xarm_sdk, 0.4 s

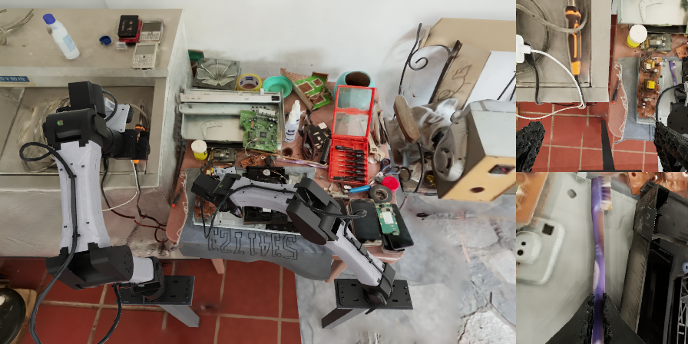R 302 93 23, 54 -12 -84, 18 -95 25, 10. L 273 350 313, 45 -1 -89, 1 -100 2, 94. Camera -192 24 964, 53 0 -85, 2 -100 1
right.set_servo_cartesian([301.6, 92.7, 22.7, 163.5, -29.3, 18.9])
right.set_gripper_position(89)
left.set_servo_cartesian([273.1, 350.4, 313.0, 178.9, -26.8, 0.9])
left.set_gripper_position(850)

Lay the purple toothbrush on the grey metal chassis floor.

right.set_servo_cartesian([301.8, 92.7, 22.7, 163.5, -29.3, 19.0])
right.set_gripper_position(225)
left.set_servo_cartesian([273.0, 350.3, 313.1, 178.9, -26.9, 0.9])
